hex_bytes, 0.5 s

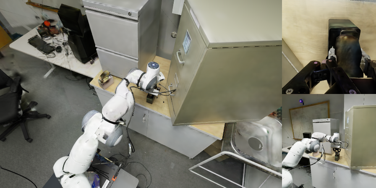R 86 986 710, 3 99 12, -92 -2 39, 39. Camera 1104, 0 82 57, 100 0 0

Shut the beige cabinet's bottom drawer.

8147FF7F78148097EB45A
